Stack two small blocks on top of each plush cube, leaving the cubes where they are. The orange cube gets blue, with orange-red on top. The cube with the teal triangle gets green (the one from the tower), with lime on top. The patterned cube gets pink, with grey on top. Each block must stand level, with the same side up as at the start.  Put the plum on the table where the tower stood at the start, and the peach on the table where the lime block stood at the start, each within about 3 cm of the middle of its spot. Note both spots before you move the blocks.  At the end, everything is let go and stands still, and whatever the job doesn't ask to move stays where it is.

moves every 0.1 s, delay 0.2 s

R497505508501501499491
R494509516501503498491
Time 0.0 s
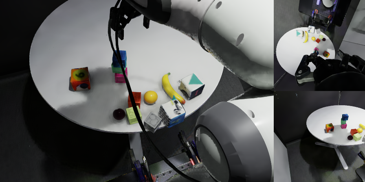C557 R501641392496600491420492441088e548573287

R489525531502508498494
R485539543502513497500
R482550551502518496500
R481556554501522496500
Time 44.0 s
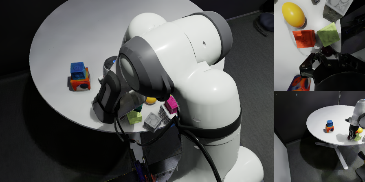C557 R485751383499600500482500402052e522591333

R499484500500500499460
R499472502
R500462501
R502454506499503499490
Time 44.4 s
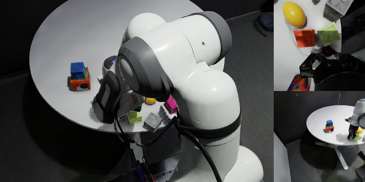C557 R484750384499600500482500402052e522591332

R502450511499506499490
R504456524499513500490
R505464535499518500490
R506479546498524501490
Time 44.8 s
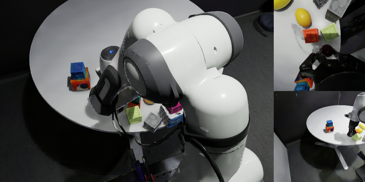C557 R484740388500600501480501402052e525587327

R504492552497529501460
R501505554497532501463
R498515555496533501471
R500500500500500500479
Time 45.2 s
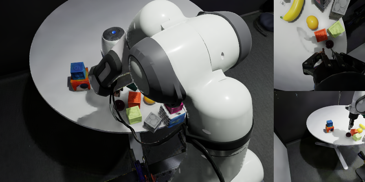C557 R486732402501600503458503410025e526586327

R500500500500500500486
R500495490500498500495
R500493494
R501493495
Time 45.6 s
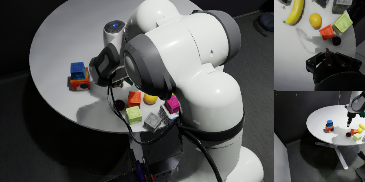C557 R486735410501600503447503415000e524590332

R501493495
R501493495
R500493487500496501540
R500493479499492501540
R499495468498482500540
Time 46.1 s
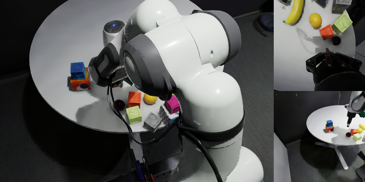C557 R486734410501600503447503415001e524589331

R498495460498474500540
R497498459498472501540
R498500460499473501540
R501505469499480502540
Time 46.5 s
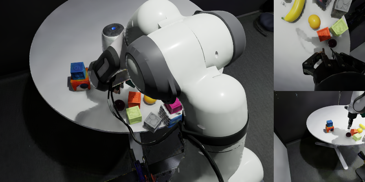C557 R485734403501600502460502408033e525587329

R503509477499486502533
R504507487499492501525
R503503493499495501516
R501501496500497501507
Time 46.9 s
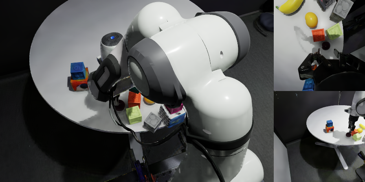C557 R485736394501600501478501403067e526586326

R500500498500497501500
R500500498
R500500497
R500500498
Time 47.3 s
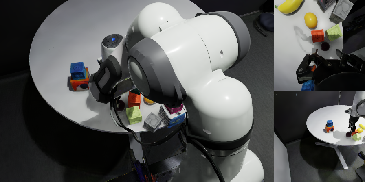C557 R485736393501600500479500402079e526586326

hold
hold
hold
hold
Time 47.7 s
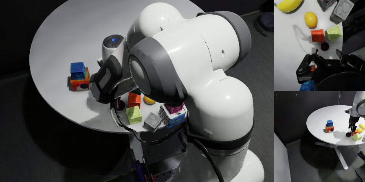C557 R485736393500600500481500402079e527586326

hold
R500509501
R499519502
R499530502
R499540502
R499542503
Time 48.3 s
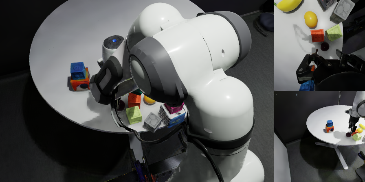C557 R485737393499600501482501402079e526586327

R499541504
R499530506499502500493
R499520508500502499493
R499512510500502499488
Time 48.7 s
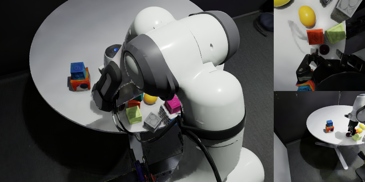C557 R485746391499600500483500402078e524590332

R498508509500502499493
R499507508500502499488
R500508507500502499493
R500508506500501499460
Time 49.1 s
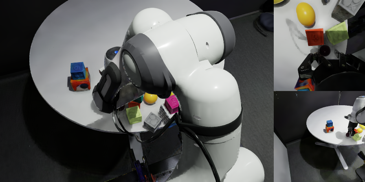C557 R485748391499600500482500402064e523592334

R500507504500501499460
R499505502500501499460
R499503500500500499460
R499491500500500500460
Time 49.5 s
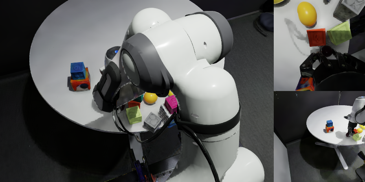C557 R485750393499600500481500402050e523593335

R499478499500500500460
R500464502
R501451503499501500490
R502450515499506500490
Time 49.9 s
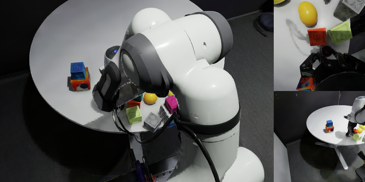C557 R485749394499600501481501402050e523592335

R503455527499511500490
R503472541498519500490
R503488551498524501490
R501503557497528501490
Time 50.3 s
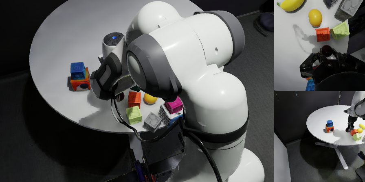C557 R485737401500600502476502403050e526589331

R499514560497530501490
R496522558496527502490
R494525557497524502490
R493527547497517502490
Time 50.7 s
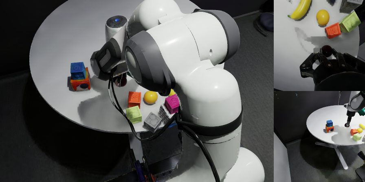C557 R487736418501600503451503413050e525593336

R492527539497512502490
R492525523497507502490
R492523512497505502490
R493514504497503502490
